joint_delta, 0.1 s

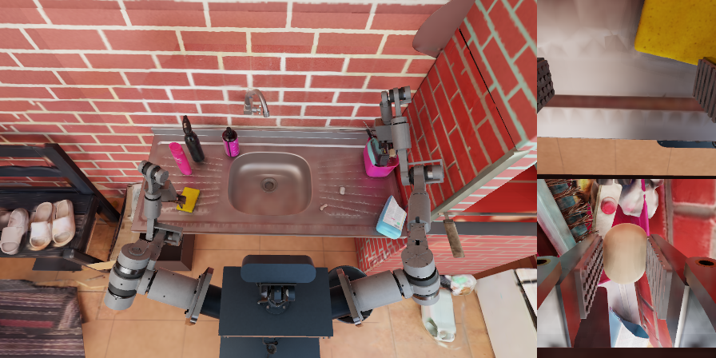R joints -28 64 89 -55 9 123 5, 597 -519 170, -8 -41 -91, -18 -89 41, 27. L joints 43 93 -100 -108 -21 150 -29, 370 435 58, -1 -1 -100, 2 -100 1, 81. Camera -137 24 1246, 48 0 -88, 1 -100 1

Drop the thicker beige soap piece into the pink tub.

R471494506483505491502497 L503502502498502498499500
